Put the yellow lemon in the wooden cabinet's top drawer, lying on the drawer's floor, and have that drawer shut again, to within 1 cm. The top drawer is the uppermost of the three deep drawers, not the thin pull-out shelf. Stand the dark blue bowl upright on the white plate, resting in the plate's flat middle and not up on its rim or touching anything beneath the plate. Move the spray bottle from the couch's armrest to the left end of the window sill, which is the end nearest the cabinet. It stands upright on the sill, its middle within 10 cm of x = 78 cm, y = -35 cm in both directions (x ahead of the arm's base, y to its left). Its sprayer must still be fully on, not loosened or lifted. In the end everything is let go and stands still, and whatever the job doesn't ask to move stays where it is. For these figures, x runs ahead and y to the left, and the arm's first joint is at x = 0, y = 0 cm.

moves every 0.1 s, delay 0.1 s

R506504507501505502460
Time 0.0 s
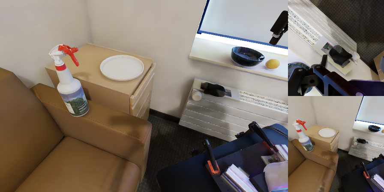C544 R620551369515599508406517472089e606444251

R513508514501510503460
R525516528502519506463
R535522540503527508473
R545528551503533510483
R551533558503537511493
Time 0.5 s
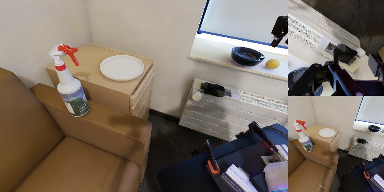C544 R626555374510599509401511490052e606443259

R554535562503538511500
R555536565503539510500
R555536565503539510500
R555536566503539510500
R556536566503539510500
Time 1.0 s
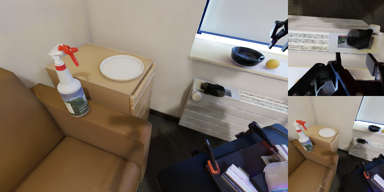C544 R643567393498599513408494538049e607444288

R556536566503539510500
R557536566503539510500
R556536566503539510500
R551533561503536510500
R545531557503533510500
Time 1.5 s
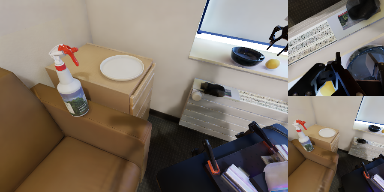C544 R663579413493598520439480577049e610455314

R534524547502525509500
R525518538502519508500
R514509527501512506500
R507503518501507505500
R502499511500503504500
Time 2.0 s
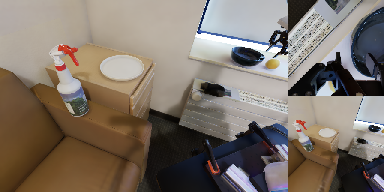C544 R675587425493597525464474590049e615467327

R499498508500502503500
R499498506500501503500
R499498505500501503500
R500499504
R501500502
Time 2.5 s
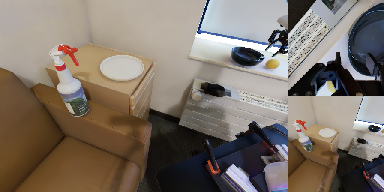C544 R675587427491596525466473590049e616468328

hold
hold
hold
hold
hold
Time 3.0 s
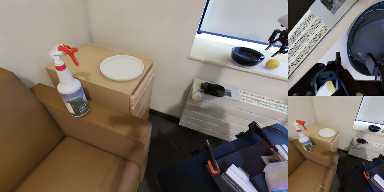C544 R675587428490596525467473591049e617469329

hold
R497509500
R494518500
R492533502
R493544504
R496548508
R499547510502499497500
R503537511502499497500
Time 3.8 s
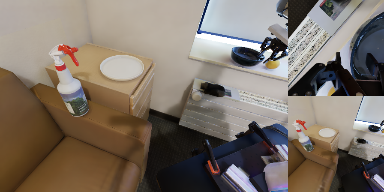C544 R670600428488596524469474591049e617474333

R504528511502498497500
R506516509502498497500
R506507507502498497500
R506501505502498498500
R505499504502498498500
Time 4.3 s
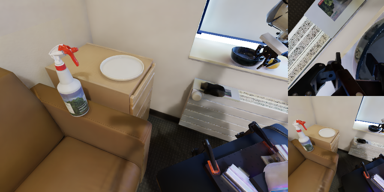C544 R670609431489597524469474591049e618480337

R505499503502498498460
R504500502502498498460
R503500501502499498460
R502501500501499499464
R501501499501500499474
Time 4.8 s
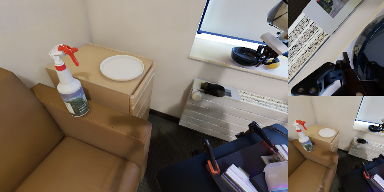C544 R671608432490596525468473591021e619480337

R500501499500500499484
R500500498500500500492
R499501497500500500493
R499501497500500500493
R499501497
R499501497
R499501497
R499501497
R499501497
R499501497
R499501497
R499501497
R499501497
R499501497
R499501497
R499501497
R499488497
R499476497
R497452497
R496429496
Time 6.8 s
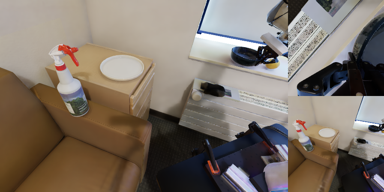C544 R672608432491596526467472590007e618479336

R475416490499495501493
R453413482499491502493
R428433471499487502493
R413455463499484502493
R405474460499482502493
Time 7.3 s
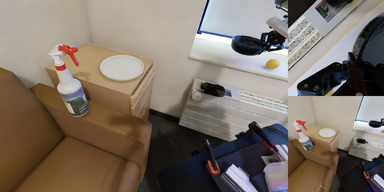C544 R660589430489596525457473586007e613467328

R405483463500481501493
R408484472501482500493
R410483480502482499493
R411481489502483499493
R412480495502484499493
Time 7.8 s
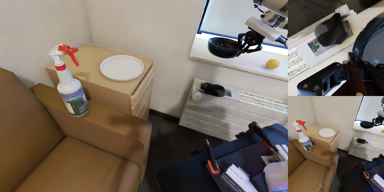C544 R623589420482597519438474574007e603458319

R413480502502485500493
R414481506502487500493
R415482509502488500493
R415483512502488500493
R415484515502489500493
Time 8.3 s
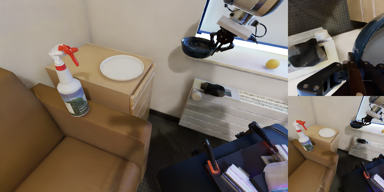C544 R587589419478596514423473557007e594456317

R414485519502489500493
R414488522502489499493
R413490524501489499493
R412492525501488500493
R411492525500488500493
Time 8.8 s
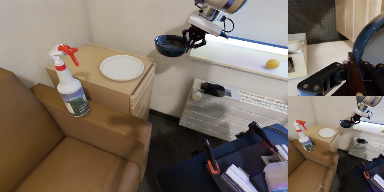C544 R552588421475596512413473541007e585459318

R411492525499488500493
R411492525499488500493
R410493526499488499493
R409494526499488499493
R409503526500489499493
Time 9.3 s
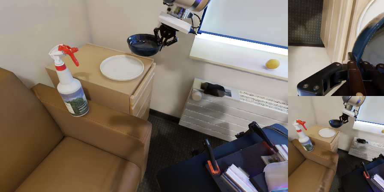C544 R518589425473596507407472523007e574469325

R410511526500489499493
R433528524500493499493
R455543522500496499493
R478542520
R491533519
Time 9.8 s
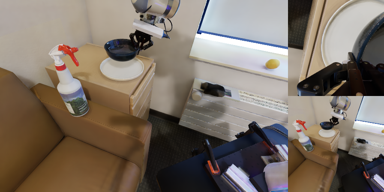C544 R491600427472596502405472511007e563485333

R495513519
R495496518
R494486516
R495482515
R496485510
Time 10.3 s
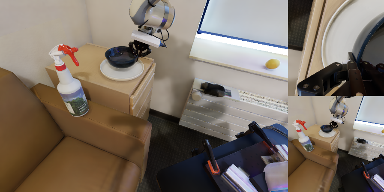C544 R490609430472596503404472510007e561494336

R499493504
R502499499
R502503497
R502503497
R501502498
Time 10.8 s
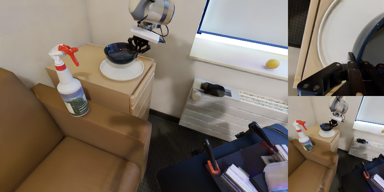C544 R490606432472596503405472511007e561494336

R501501499
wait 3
R499511497
R498522495
R498528495
R497530497
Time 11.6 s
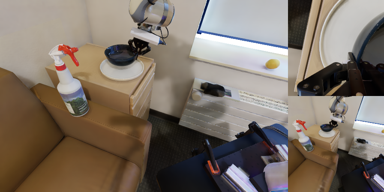C544 R490609431473596502404473512007e561495336

R497525501
R496519504
R495510505
R494504506
R495503504
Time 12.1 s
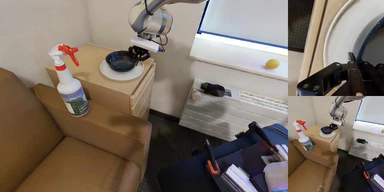C544 R491617430474597502404474512007e560499337

R495503504
R495503504502500502540
R495503504502500502540
R496503502501500501540
R497506499500499501531
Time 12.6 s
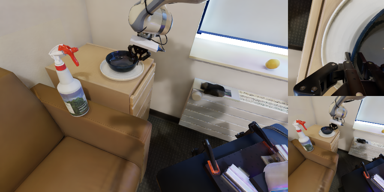C544 R490616431473596503404473512023e560499338

R500508498499499500522
R502508498499499500513
R502506499
R501502500
hold
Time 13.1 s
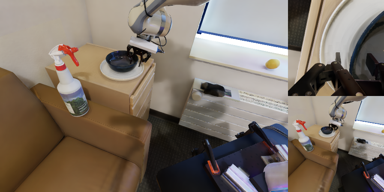C544 R489618431473596503404473512049e560501338

R501498500
R501498499
R501499499
R501499498
R501499498
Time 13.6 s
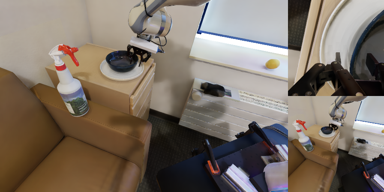C544 R489618431473596503404473511049e560500338

R500499498
R500499498
R501499498
R501499498
R501499498
R501499498
R501499498
R501499498
R501499498
R501499498
R501499499
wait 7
R504490499
R507479498
R515462493499500502540
R523448487498500504540
R535461465495500514537
R544479444492500523527
